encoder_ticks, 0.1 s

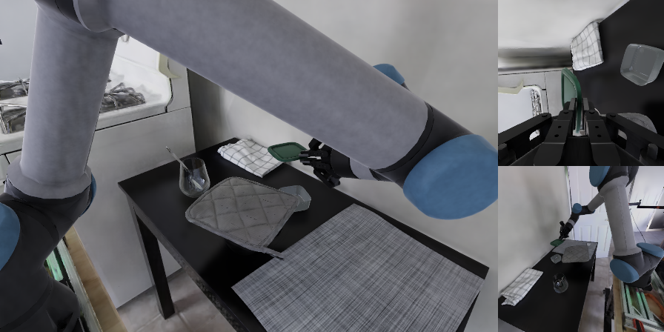R joints -223 -62 90 -70 -41 -56, 575 -102 208, 15 88 -44, -9 -43 -90, 7. Camera 114 -427 527, 56 64 -53, 76 -65 1
-490,1341,3078,1249,1576,1416,7

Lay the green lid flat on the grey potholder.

-547,1315,3150,1316,1428,1255,0
